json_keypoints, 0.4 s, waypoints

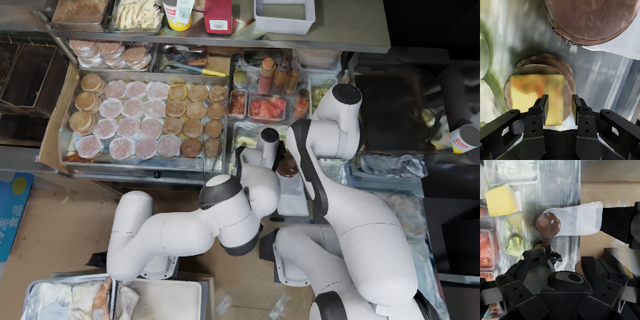R 326 -272 458, 0 1 -100, -100 0 0, 85. L 386 -143 77, -1 -1 -100, -97 -22 1, 30. Camera -40 -33 1313, 33 0 -94, 5 -100 2
{"right": {"points": [326.2, -273.6, 578.4, 378.7, -272.4, 458.4, 273.8, -272.3, 458.4]}, "left": {"points": [386.7, -142.2, 197.3, 361.4, -148.5, 77.5, 410.3, -137.2, 77.1]}}

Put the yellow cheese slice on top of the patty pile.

{"left": {"points": [385.8, -143.0, 277.3, 361.3, -148.5, 157.2, 410.4, -137.3, 157.3]}}
